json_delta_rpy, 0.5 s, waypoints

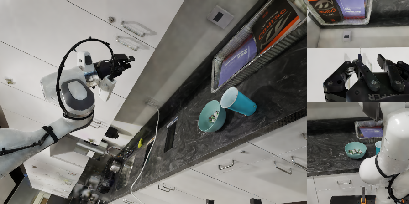R 623 43 534, 79 -2 -61, 1 100 -2, 44. Camera 73 -539 541, 57 80 -21, 24 -40 -88

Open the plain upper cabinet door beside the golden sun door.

{"arm": {"position": {"x": 38.4, "y": 12.1, "z": 68.9}, "rotation": {"roll": 1.0, "pitch": -7.7, "yaw": -2.7}, "grip": 0.51}}
